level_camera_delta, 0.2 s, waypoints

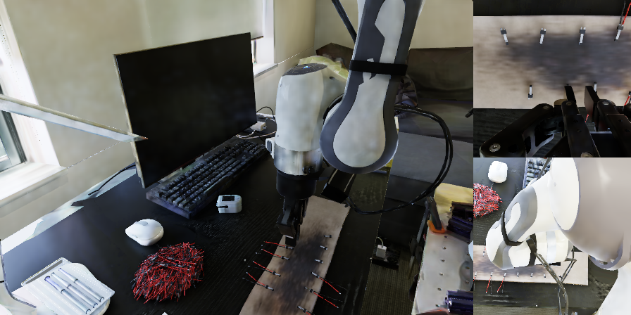R 96 451 540, -2 100 0, -46 -1 -89, 17. Camera 497, -2 44 90, 100 5 0

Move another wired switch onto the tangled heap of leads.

R494499509499496497501
